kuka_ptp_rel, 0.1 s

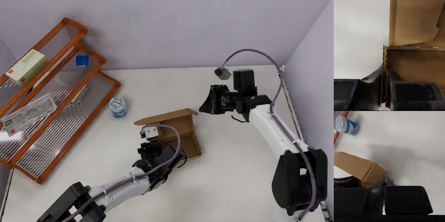R joints 7 118 92 -24 -35 9, 482 -145 119, 46 63 -63, 33 -77 -54, 0. L joints -49 112 66 -15 -43 -52, 342 50 27, 74 17 -65, 23 -97 1, 8. Camera 58 13 918, 46 -3 -89, -4 -100 1

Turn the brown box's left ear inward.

R: PTP_REL {A1 0.29, A2 -0.17, A3 -0.58, A4 0.47, A5 0.11, A6 0.18}
L: GRIP(3.6)
